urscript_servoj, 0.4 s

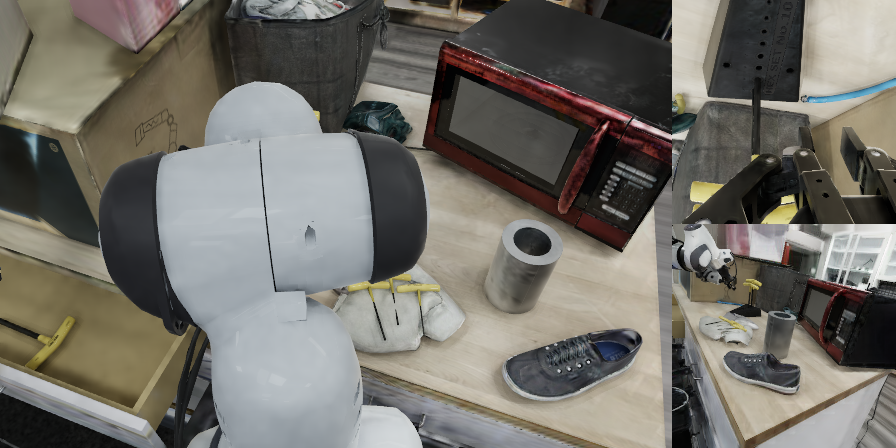R joints 26 -2 1 -156 -7 202 6, 494 280 156, 63 37 -68, -49 87 2, 27. Camera -151 -93 854, 62 22 -76, 33 -94 -1
servoj([0.4615, -0.0387, 0.0118, -2.7281, -0.1293, 3.5177, 0.0995])
rq_move(176)

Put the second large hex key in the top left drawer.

servoj([0.4516, 0.0747, -0.0134, -2.6210, -0.0638, 3.5674, 0.0290])
